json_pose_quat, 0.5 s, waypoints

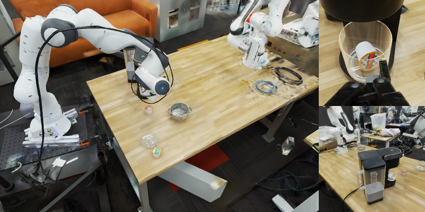R 591 42 208, 13 81 -58, 99 -15 0, 40. Camera 308 -910 1029, 22 66 -72, 95 -32 -1
{"arm": {"position": [0.591, 0.042, 0.208], "rotation": [0.298, -0.673, -0.579, -0.350], "gripper": 0.040}}

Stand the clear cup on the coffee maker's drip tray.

{"done": true}
